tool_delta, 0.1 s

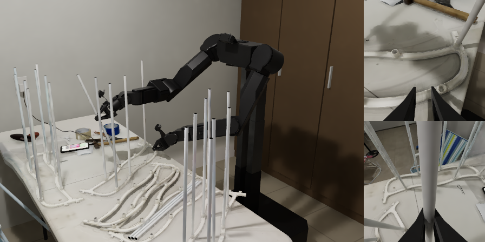R -417 631 1765, -79 53 -32, -34 6 94, 10. L -149 871 1945, -73 59 33, 43 3 90, 22. Camera 921, 0 34 94, 100 0 0

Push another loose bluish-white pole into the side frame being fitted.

R494504501499500500490 L491488511496499498501
